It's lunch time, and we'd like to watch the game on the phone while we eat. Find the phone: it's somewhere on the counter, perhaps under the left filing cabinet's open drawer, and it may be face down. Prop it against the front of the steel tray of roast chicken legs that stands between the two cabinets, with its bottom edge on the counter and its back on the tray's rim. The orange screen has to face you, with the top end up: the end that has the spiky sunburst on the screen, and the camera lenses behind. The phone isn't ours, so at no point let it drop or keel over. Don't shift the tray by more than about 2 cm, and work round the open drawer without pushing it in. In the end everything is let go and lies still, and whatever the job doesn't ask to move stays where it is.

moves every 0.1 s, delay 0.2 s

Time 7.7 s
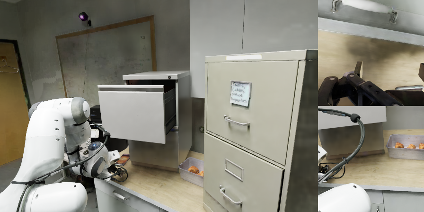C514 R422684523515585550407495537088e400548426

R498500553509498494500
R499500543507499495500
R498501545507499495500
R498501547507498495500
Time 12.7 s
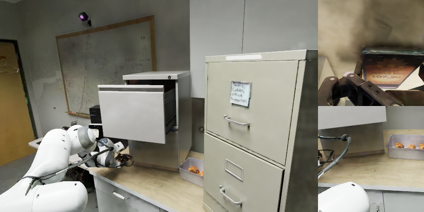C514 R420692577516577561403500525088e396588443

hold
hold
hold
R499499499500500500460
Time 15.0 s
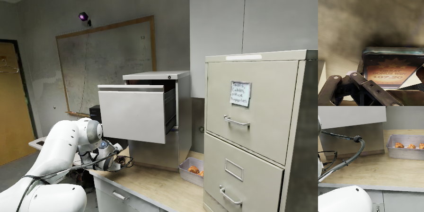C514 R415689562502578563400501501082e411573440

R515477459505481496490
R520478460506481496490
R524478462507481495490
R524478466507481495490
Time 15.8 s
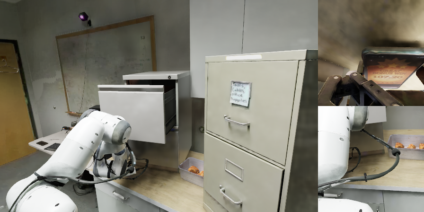C514 R432687538484576564407511464082e447565425

R534476475511483492490
R535478477511483492490
R536480479510484492490
R537481482510484491490
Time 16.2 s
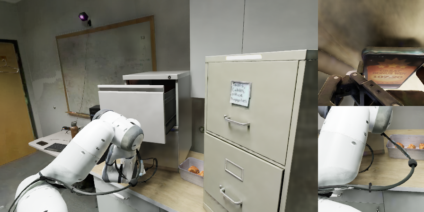C514 R441685530480573565414519452082e460565415

R538480484511484491490
R539479486511485490490
R541478488512485489490
R540477491512486489490
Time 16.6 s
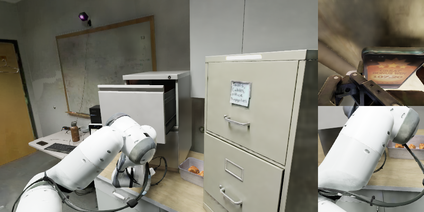C514 R452684521477572565425529441082e473569401

R542475493513486488490
R544473494513487487490
R541473496513488488490e523532444
R543472496513488487490
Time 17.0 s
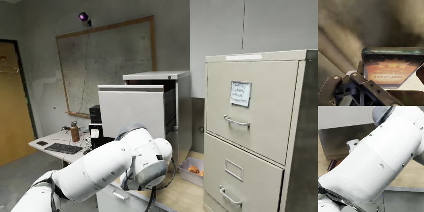C514 R464683514476572565438540433082e483576384

R544471496513487485490
R540471498512489486490
R543469497512489485490
R546468497512489483490
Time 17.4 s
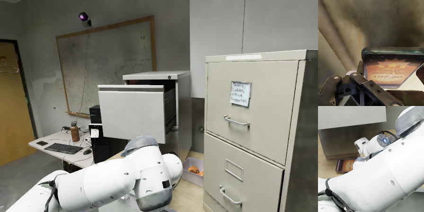C514 R475680509476570567452552429082e488583370

R541470499511491485490
R545468498510491483490
R547467497510490480490
R540470500509492483490
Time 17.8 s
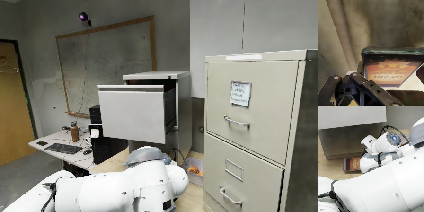C514 R486676505479570569470562428082e489587360

R544468498509492481490
R547467497508491479490
R539470499507493483490
R542468498506492481490
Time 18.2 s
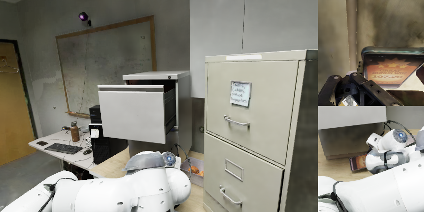C514 R494673503484570570486568428082e489588355

R544466498506491479490
R548464497505490475490e496484491
R552462496505490473490e495480493
R552463494502490472490
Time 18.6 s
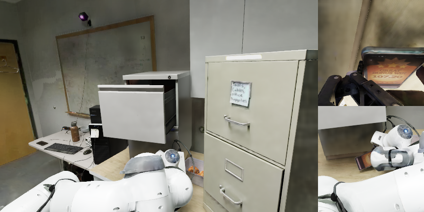C514 R503669501489571570504571429082e488587352

R551463493500491471490
R550463493498491470490
R549463492496491470490
R548465492494490470490
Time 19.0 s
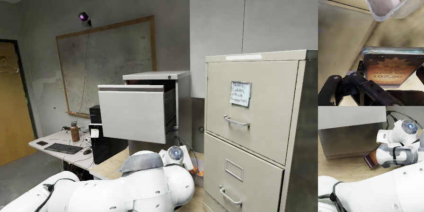C514 R514664499499572570528567431082e487583351

R547466493493490471490
R546469494491490472490
R546471495490490472490
R545475496488490473490
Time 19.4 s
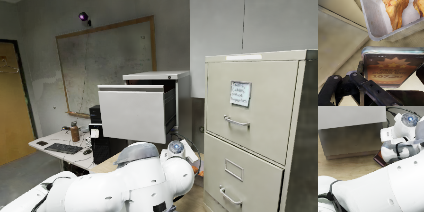C514 R526661495511577563553549431082e486576353

R545478496487490474490e489466522
R544482495485490477490
R543485495485491479490
R538485497488493482490
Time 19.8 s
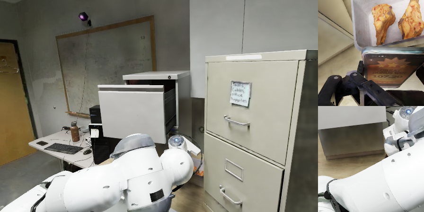C514 R534661493520581555567530432082e485572356

R533485498490494486490
R528486498492495489490
R526486499494496490490
R523486499495497492490
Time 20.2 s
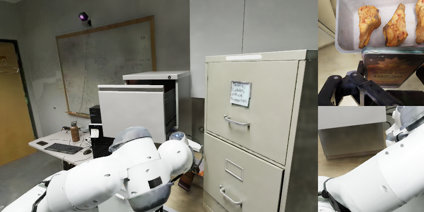C514 R541662490526585545574512434082e484570360

R522486500495497492490
R521486500495497493490
R521485501496497493490
R519484502497498494490
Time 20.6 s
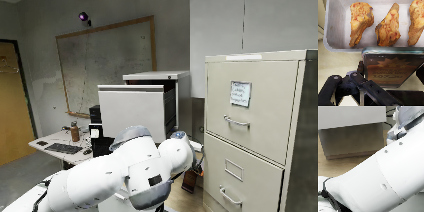C514 R544664489528587541576506436082e484570362

R516483503498499495490
R514482503499499495490
R512481504500499496490
R512481504501499496490
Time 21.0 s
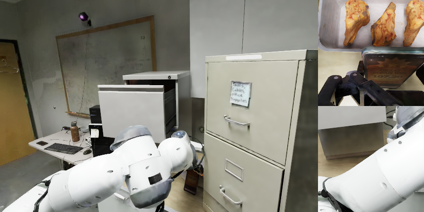C514 R546665489529588539578502437082e484570363

R512481503501500496490
R510483503501500497490
R506487503
R502493502
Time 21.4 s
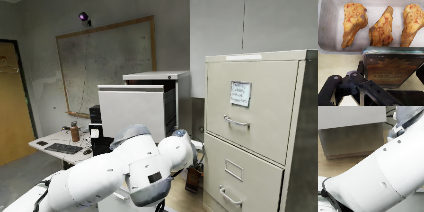C514 R548661489531587539578500437082e484568364

R499498501
R499502500
R498503500
R498503500
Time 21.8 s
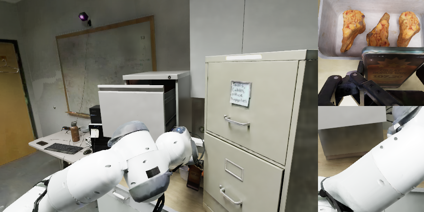C514 R549659490532586539578499437082e483567364

R498502500
R497501501
R497501501
R497501501
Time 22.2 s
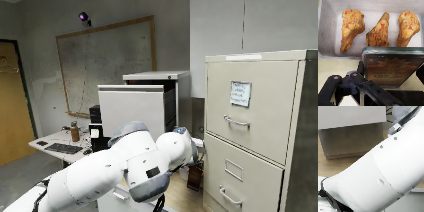C514 R549660489532586539578500437082e483567364

R498501500
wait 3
R502503504
R504506507
R506507509
R508508511
